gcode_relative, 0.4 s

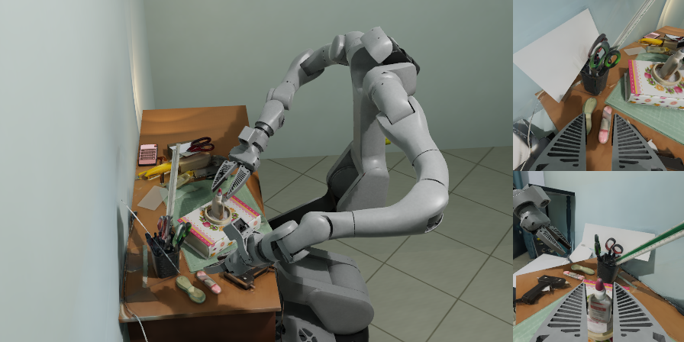R 461 74 164, 58 72 -38, 81 -58 12, 45. L 498 351 119, 53 -53 -67, -71 -71 0, 47. Camera 510 1569 1261, -9 -82 -56, -99 10 0

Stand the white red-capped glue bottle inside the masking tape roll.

T1 G91 G1 X-11.8 Y-49.6 Z47.6 A0.0 B0.0 C0.0 S46.0
T2 G91 G1 X0.0 Y0.0 Z0.0 A0.0 B0.0 C0.0 S48.0
